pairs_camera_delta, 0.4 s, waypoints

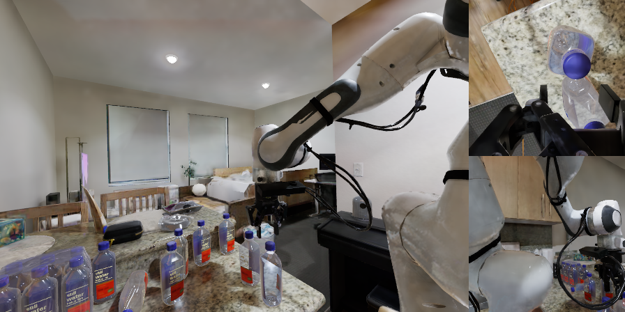R 108 250 601, 4 100 3, -96 4 -27, 56. Camera 455, -3 -100 0

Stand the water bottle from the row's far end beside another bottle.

position x=-84 y=-19 z=+149 rotation rx=-1.5 ry=-0.6 rz=+0.9 grip=-1
